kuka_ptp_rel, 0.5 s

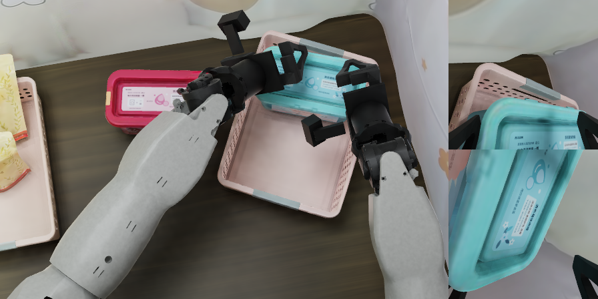R joints 10 -7 3 113 93 2 51, 558 -231 124, 79 -3 -61, 61 19 77, 90. L joints 25 18 -47 -88 88 29 -26, 627 -113 122, 51 -65 -56, -19 -72 67, 90. Camera 153 44 1257, 28 -4 -96, -13 -99 0

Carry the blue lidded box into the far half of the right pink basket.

R: PTP_REL {A1 0.32, A2 0.00, A3 -0.01, A4 -0.45, A5 -0.03, A6 -0.12, A7 -1.46}
R: GRIP(88.9)
L: PTP_REL {A1 -0.07, A2 0.05, A3 -0.24, A4 0.49, A5 -0.61, A6 -0.40, A7 0.70}
L: GRIP(89.4)
